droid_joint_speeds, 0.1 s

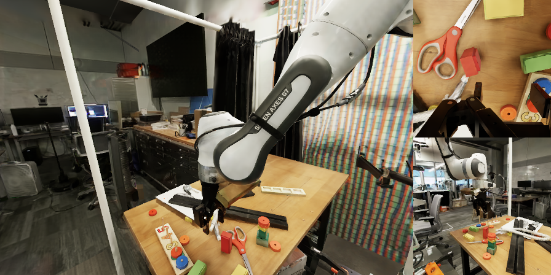R joints 10 1 13 -144 -2 146 23, 433 182 125, 1 0 -100, -3 100 0, 57. Camera 114 478 511, 73 -64 -24, -66 -75 -3

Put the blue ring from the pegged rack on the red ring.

[0.13, 0.34, 0.04, 0.35, -0.15, -0.04, 0.28, 0.31]
